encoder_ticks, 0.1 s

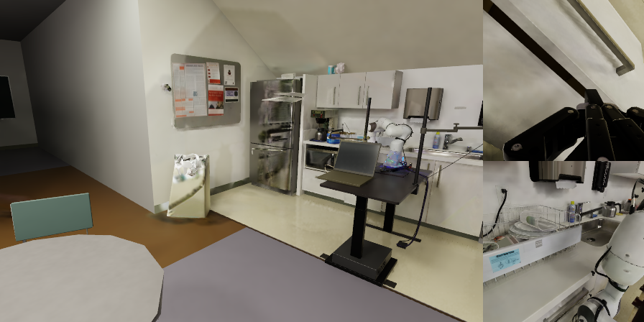R joints 53 74 -1 -95 -124 159 128, 349 423 -354, 47 11 -88, -65 72 -25, 0. Camera -3007 -694 587, 71 67 -23, 69 -73 0
2649,2887,2038,972,639,3859,3502,0

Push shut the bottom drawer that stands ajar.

2625,2993,2059,1073,619,3859,3518,0
